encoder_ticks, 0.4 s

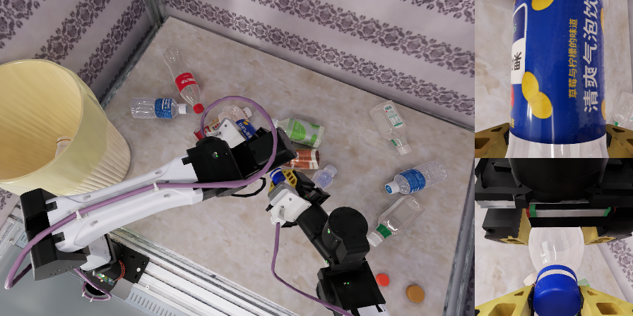R joints 34 79 46 13 -20 -42, 322 -24 208, 55 77 -33, 77 -32 55, 29. L joints -43 104 95 -52 -19 -108, 368 45 185, 56 -5 -83, 78 -31 55, 58. Camera 161 6 773, 28 13 -95, 41 -91 0
2434,2943,2568,2190,1820,1568,29,1561,3231,3126,1455,1831,821,58

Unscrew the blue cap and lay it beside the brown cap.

2417,2864,2534,2150,1796,1488,0,1558,3230,3125,1456,1842,822,17
